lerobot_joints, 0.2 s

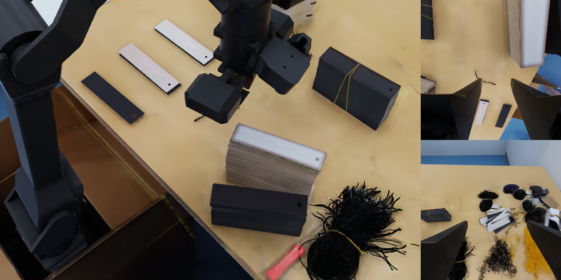R joints 1 69 73 -43 1 -1, 353 -207 297, 78 0 -62, 1 -100 2, 86. L joints -8 99 79 -70 -1 66, 308 169 118, 0 1 -100, -96 -27 0, 43. Camera -38 -146 725, 37 39 -84, 74 -68 0
{"right_j1.pos": 1.0, "right_j2.pos": 68.8, "right_j3.pos": 73.2, "right_j4.pos": -42.7, "right_j5.pos": 1.0, "right_j6.pos": -0.7, "right_grip.pos": 100, "left_j1.pos": -8.0, "left_j2.pos": 98.6, "left_j3.pos": 78.9, "left_j4.pos": -70.3, "left_j5.pos": -0.5, "left_j6.pos": 65.9, "left_grip.pos": 50}

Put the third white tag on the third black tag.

{"right_j1.pos": 1.0, "right_j2.pos": 68.8, "right_j3.pos": 73.2, "right_j4.pos": -42.7, "right_j5.pos": 1.0, "right_j6.pos": -0.7, "right_grip.pos": 100, "left_j1.pos": -18.8, "left_j2.pos": 101.9, "left_j3.pos": 87.8, "left_j4.pos": -75.9, "left_j5.pos": -0.1, "left_j6.pos": 48.5, "left_grip.pos": 51}
